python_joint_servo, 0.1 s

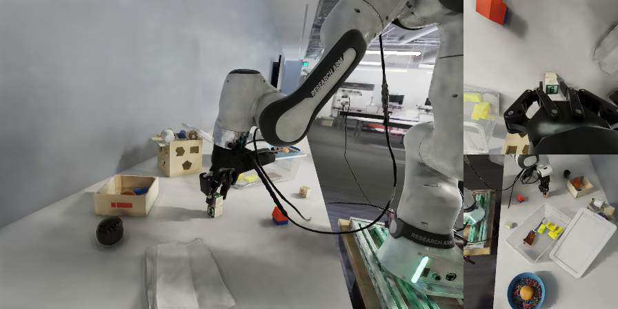R joints 0 5 9 -138 -16 151 49, 526 74 52, 16 -8 -98, 44 90 0, 48. Camera 357 616 358, 23 -93 -29, -96 -27 8
arm.servo_j([0.003, 0.081, 0.155, -2.410, -0.272, 2.639, 0.856])
arm.gripper.move(0.048)

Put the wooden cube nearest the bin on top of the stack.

arm.servo_j([0.003, 0.070, 0.156, -2.414, -0.266, 2.632, 0.851])
arm.gripper.move(0.047)
